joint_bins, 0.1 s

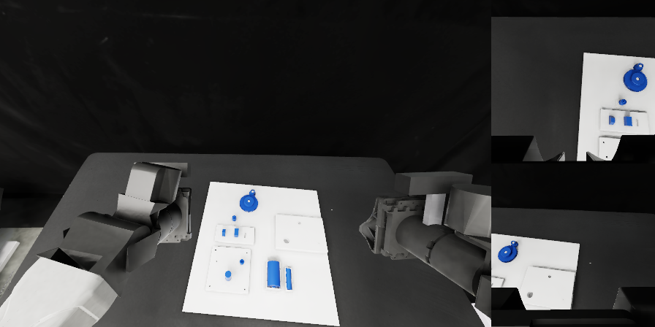R joints 0 71 71 -41 -1 -1, 334 -248 233, 75 2 -66, 3 -100 0, 31. L joints -17 92 81 -43 -8 -13, 377 153 171, 60 -3 -80, -3 -100 2, 25. Camera 187 33 632, 63 -6 -77, -5 -100 4

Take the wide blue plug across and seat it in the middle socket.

128 128 128 128 128 128 104 139 115 123 129 134 136 89
